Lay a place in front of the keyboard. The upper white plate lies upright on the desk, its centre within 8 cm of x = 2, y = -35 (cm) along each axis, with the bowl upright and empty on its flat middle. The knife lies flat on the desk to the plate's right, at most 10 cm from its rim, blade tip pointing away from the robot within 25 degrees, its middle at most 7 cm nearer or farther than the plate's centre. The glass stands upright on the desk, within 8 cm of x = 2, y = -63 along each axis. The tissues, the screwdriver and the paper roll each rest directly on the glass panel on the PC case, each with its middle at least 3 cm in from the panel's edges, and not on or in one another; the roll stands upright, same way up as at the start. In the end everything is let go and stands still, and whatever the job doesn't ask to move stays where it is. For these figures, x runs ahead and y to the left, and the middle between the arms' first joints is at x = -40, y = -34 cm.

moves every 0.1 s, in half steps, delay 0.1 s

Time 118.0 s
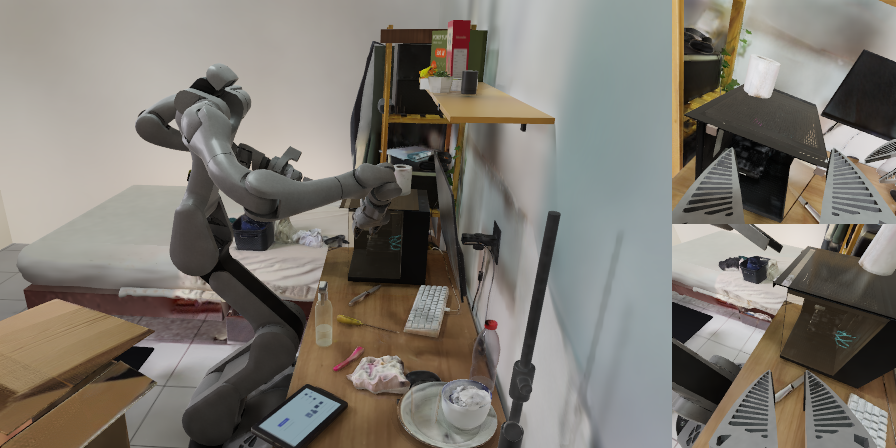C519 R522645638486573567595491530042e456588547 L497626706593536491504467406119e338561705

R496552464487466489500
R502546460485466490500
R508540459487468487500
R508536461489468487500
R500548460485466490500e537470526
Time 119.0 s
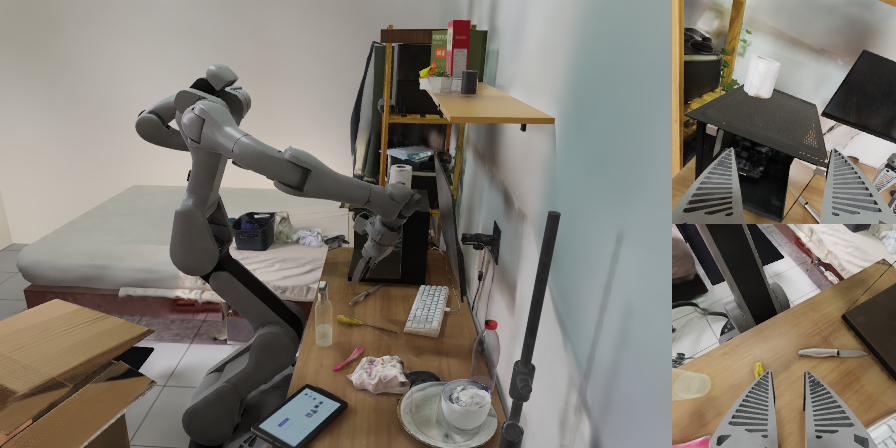C519 R518674617468589531559493580042e472579560 L497626706593536491504467406119e338561705

R496528482491482495500e516486516
R496534476491480495500e518484520
R506522481493480493500
R507514487495488494500
R501516488496490498500
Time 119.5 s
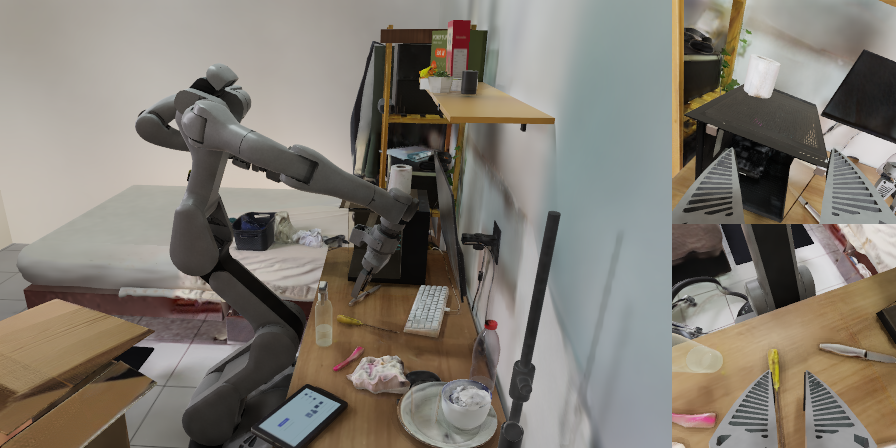C519 R516681613468592522547496588042e475578565 L497626706593536491504467406119e338561705

R499518486494490499500e512486515
R491520489494490499500e511482509
R510502495498492496500
R505504493498492496500
R499510490496494498500e507488505
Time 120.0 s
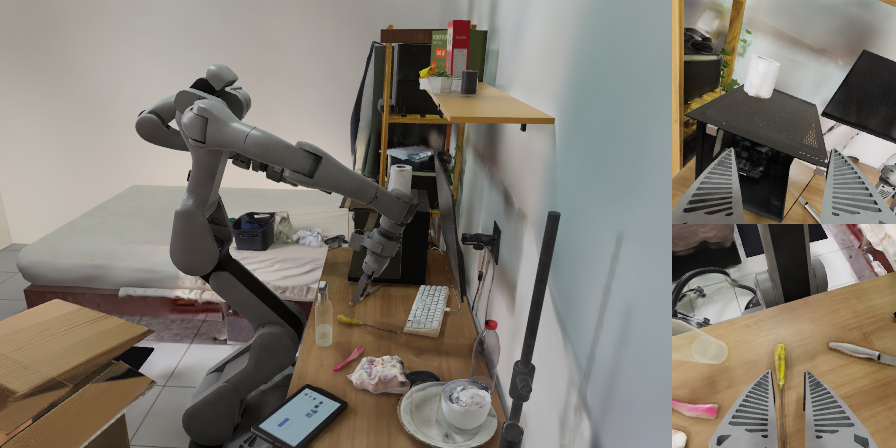C519 R516685610468593516540498592042e476577567 L497626706593536491504467406119e338561705

R497510492496494498500
R508502497498494496500
R503506494
R499504494
R498504496e505494506
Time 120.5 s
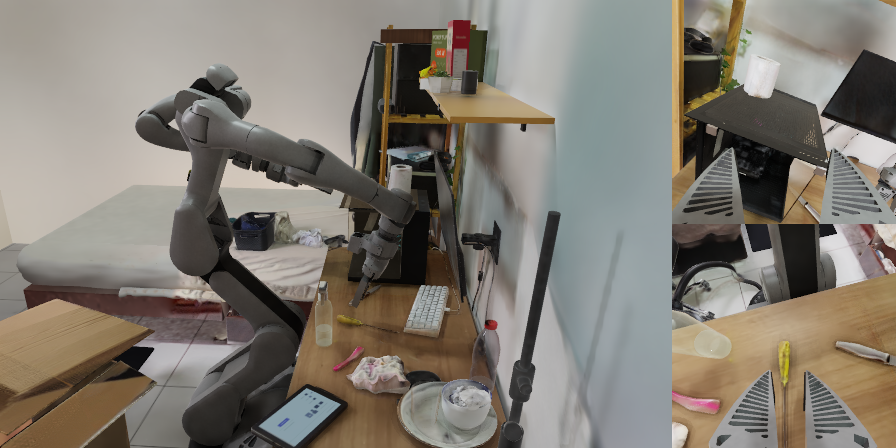C519 R516686609469594513537499593042e477575568 L497626706593536491504467406119e338561705

R498504496e505494506
R506496501
R504496500
hold
hold
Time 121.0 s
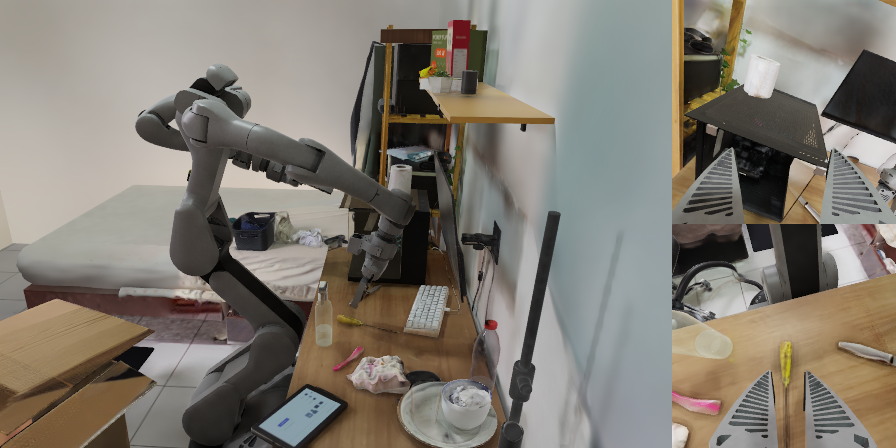C519 R516687608468594513537500593042e477575568 L497626706593536491504467406119e338561705

hold
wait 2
R492520503500496500500
R485540506
R476552504500496502500
R478550502
